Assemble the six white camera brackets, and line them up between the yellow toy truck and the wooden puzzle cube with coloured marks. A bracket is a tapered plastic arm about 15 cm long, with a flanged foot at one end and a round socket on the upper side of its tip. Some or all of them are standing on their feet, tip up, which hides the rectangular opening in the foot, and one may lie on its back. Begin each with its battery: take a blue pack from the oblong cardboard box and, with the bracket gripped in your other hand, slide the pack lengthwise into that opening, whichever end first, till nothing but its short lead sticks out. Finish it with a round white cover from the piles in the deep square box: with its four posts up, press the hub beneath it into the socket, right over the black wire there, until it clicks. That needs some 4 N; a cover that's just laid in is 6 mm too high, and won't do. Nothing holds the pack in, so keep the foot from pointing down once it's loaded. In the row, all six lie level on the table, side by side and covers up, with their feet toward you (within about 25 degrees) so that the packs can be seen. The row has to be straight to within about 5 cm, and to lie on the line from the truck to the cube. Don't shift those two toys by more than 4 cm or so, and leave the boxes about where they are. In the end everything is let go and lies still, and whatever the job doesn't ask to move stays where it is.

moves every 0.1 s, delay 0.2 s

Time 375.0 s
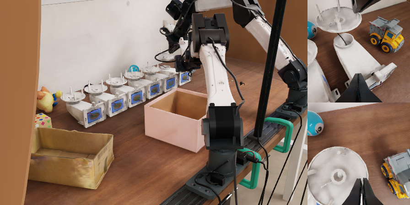C523 R516594605467586538576501565003 L525600576474540588596498530000

R502530496495500495498 L502509499498502499500
R502529496496500495498 L502509499
R505536494494500494498 L502531493493501499500
R508545492492500492498 L502554486488501499500
R513559487490500489498 L503575477483502499500
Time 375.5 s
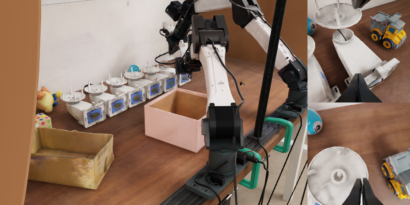C523 R516596605467587537576501565003 L525603575474542587596498530000

R517568482488500487498 L503598468477502499500
R522574478486500485498 L504617458472502499500
R528586475484500482498 L503635449468502498500
R533597470482500479498 L503633449468502498500
R538605464480500477498 L504630450469503498500
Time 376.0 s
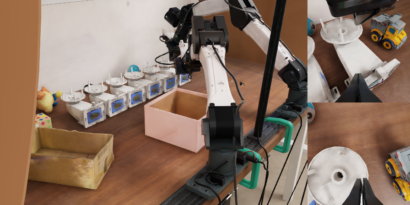C523 R517603604470590533576501565003 L525603576473541587595498530000

R538604465480500477498 L505629450469503498500
R537601466481500478498 L505629450468503498500
R537601466481500478498 L505629450468503498500
R537600466481500478498 L506629450468503498500
R537600466481500478498 L506629449468503498500
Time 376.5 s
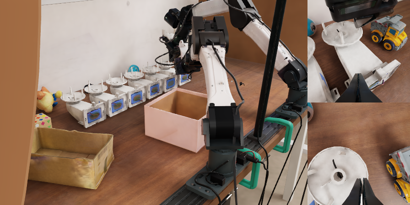C523 R517604604470590533576501565003 L525603576472540587595498531000

R537600466481500478498 L505629449468503498500
R529583473485500482498 L505627450468503498500
R522565480488500486498 L505626451469503498500
R516548486492500489498 L505603461475503498500
R510533491494500492498 L504580472480503498500
R506518495497500495498 L504558480485503498500
R502503500500500499498 L504537487490503498500
R501501501 L504524491493503499500
R500499500501500499498 L504510495497503499500
L504511495496503499500
L503513494496503499500
L503513494496503499500
L503513494496503499500
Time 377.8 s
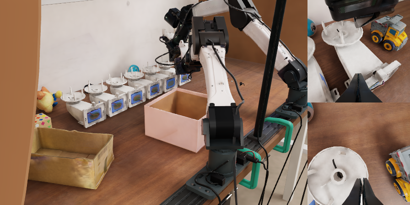C523 R517603604471590533576501565003 L525603576473540587595499530000

L504513494496503499500
L504513494495503499500
L504513494496503499500
L504512495496503498500
L504512495496502498500
L504511496497502499500
L502511496497501499500
L502511496497500499500
L501511496
L501510497
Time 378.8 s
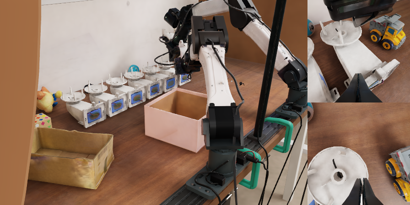C523 R517603604471590533576501565003 L525603576475541588596498529000

L501510497
L501510497
L501510497
L501510497
L501510497
L501510497
L501510497
L501510497
R500501500499500500520 L501504498499500500500
R500501500499500500520 L501498500500500500500
R499491500500500502513 L501485501502500500500
R497483499501500504500 L501472502505500500500
R498473498502500505500 L496464493505498500514
R500463496503500505500 L491457485506496500508
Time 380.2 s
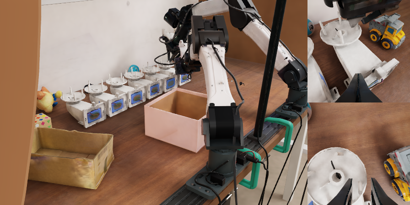C523 R517603604472590534576499565022 L525603575476542588596498528000

R505459488503499505507 L484456476506493500513
R509462480503498505507 L479451473508490500507
R511469475502498505500 L474437475512488500505
R508481480500498503515 L475428492517489501512
R502490485499498502515 L476429505518490502512
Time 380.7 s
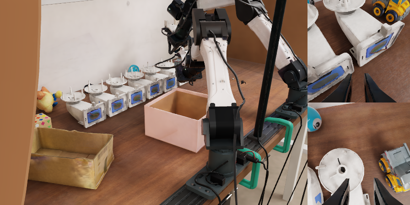C523 R519591602467586540576499565029 L526609560476553581596500528016

R503494476501497503507 L474436498516489502506
R508494462503496505500 L470440484513487502500
R511487452504495506500 L465437476513485502500
R507484465502496505515 L469433490516486502511
R508486466502496505515 L469433489516486502511
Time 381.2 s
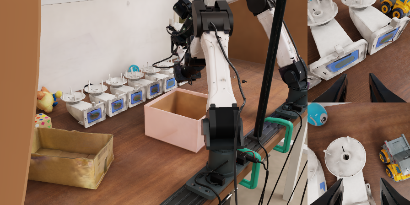C523 R523589593462582543575499567044 L521605551472554580594500533028

R510492463503496506507 L469438483515486502505
R513495454503495506500 L465440475513485503500
R512490452504495507515 L463438475514484503512
R514489453505495507515 L463438475514484503512
R514492453504496506507 L464441474514484503506
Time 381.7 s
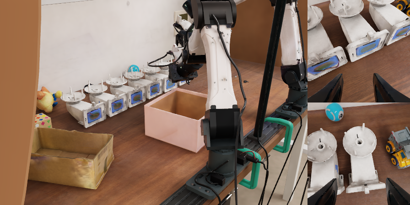C523 R526584579453574548571499571067 L515600538466555577591500541045

R515494454504496506515 L464443472513484503512
R515495454504496507515 L464445471512484503511
R515495455504496506507 L465446471512484504505
R515495455504496506506 L465447471512485504512
R515496456504497506505 L465449470511485504512
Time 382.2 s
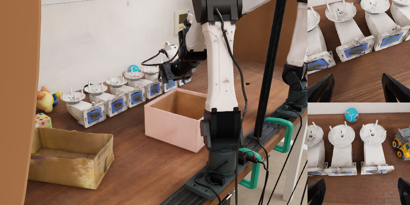C523 R532579561443563552566498575088 L506595523458555572586500551061

R516497457504497506500 L465450470511485504506
R511500472501499504500 L465450470511485505512
R507503487 L466451469511485505512
R503506495 L466452469511485505505
R502508495 L466453469511485505509
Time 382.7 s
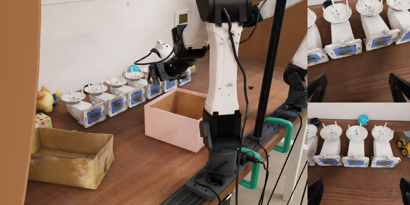C523 R536575548436554554563497577092 L499591506451558566581500559084

R502507494 L466454468510485505509
R501508494 L468455471510486506505
R501506494 L473457482511488506500
R500503496 L476459486511489506500
R500501497 L477461486510490506500
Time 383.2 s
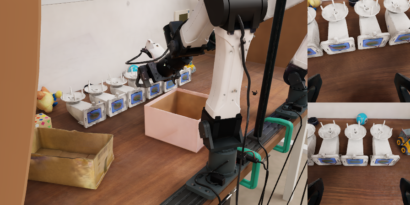C523 R537577548437555554564498577092 L491587492445559559574501568093

R499500498 L477461486510490506500
R499501498 L479460490510491507500
R499501498 L481462493510492507500
L482464495510493506500
L482464495509493506500
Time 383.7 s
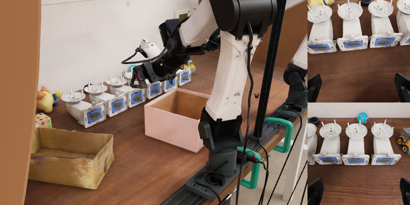C523 R536577547436555554564499577092 L488586485442559556570501572093

L483464496509493507500
L483463497510494507500
L483464497510494507500
L484465499510494507500
L486466502509495507500
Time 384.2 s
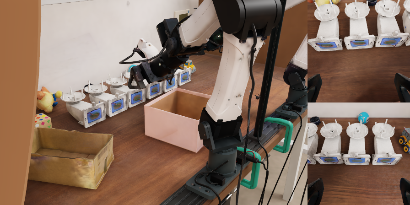C523 R536577547436556553564499577092 L486585481440560553567501574093

L487466503509496507500
L487466503509496507500
L487465504509496507500
L487465504509496507500
L489469504508496506500
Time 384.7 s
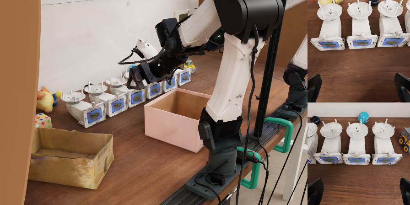C523 R536577547436556553564499577092 L485584481440559553567501575093

L490474505507497506500
L491480504505497505500
L494488502503498503500
L497494501
L499497501
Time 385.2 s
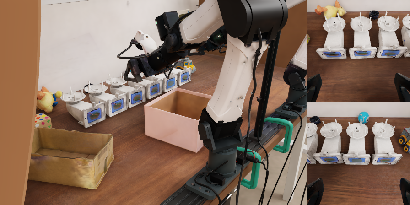C523 R536577547436556553564499577092 L483577482436553556565499576093

hold
hold
hold
hold
hold
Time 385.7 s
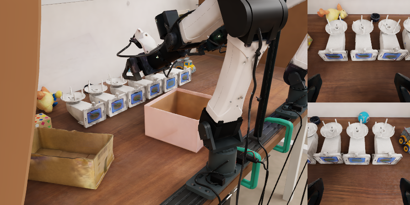C523 R536577547436556553564499577092 L482577482435552555564499577093

L509506489496499495484
L518512477492498490484
L519512477493498489492
L520511477495497488483
L523514475493497486483
L523514479494497487492
